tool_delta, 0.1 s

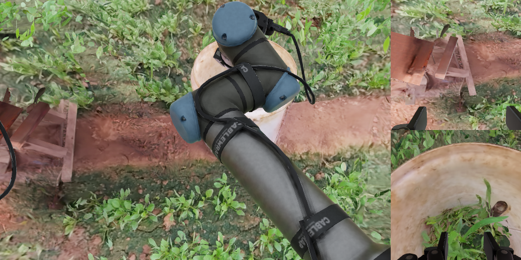R 125 707 569, 22 90 39, 87 0 -49, 44. L -419 592 319, 5 88 47, 100 -2 -7, 88. Camera 1014, 0 87 50, 100 0 0

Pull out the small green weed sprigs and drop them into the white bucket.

R503500462500500499514
